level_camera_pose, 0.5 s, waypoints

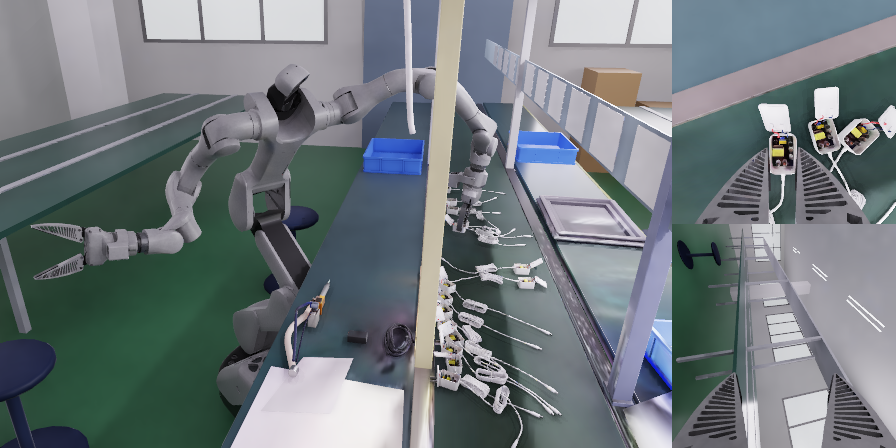R -754 556 1137, -78 -18 -60, 6 -98 21, 119. L 495 774 1820, -12 99 7, 50 0 86, 35. Base. Head 32 44. Camera 822, 0 39 92, 100 0 0
R312639534422482440506402521119 L624694705488599507550500586035 B500500500 E500500

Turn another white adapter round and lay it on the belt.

R312639534422483440505402521119 L623686698487599508551500586029 E500499
